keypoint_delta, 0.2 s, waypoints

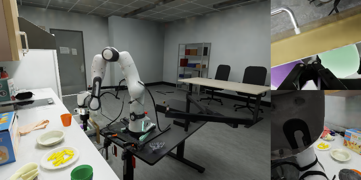R -418 626 1205, 0 100 4, 28 4 -96, 58. Camera 707, 0 22 98, 100 0 0

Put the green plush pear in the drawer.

R499508498488499516498502483
